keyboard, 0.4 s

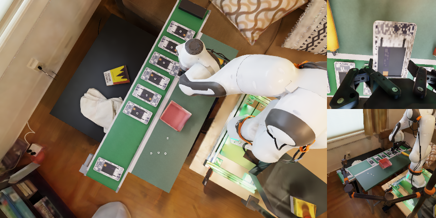R 121 1026 296, 3 100 -2, -42 0 -91, 80. Camera 1407, 0 100 10, 100 0 0

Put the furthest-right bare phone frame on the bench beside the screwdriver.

> d39 f17 w20 x40
